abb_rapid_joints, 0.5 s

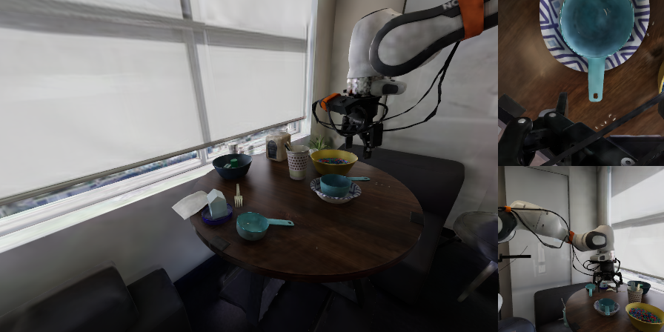R joints -13 -1 9 -110 -5 110 126, 552 -58 142, -2 -8 -100, 79 -62 3, 87. Camera 372 559 354, 68 -62 -38, -69 -72 -7
MoveAbsJ [-13.3,-1.0,9.1,-110.5,-4.7,109.5,125.9], vmax, fine, tool0;
g_MoveTo 87.2;

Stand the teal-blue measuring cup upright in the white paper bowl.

MoveAbsJ [-13.3,-0.9,9.0,-109.7,-3.7,108.3,124.8], vmax, fine, tool0;
g_MoveTo 88.1;
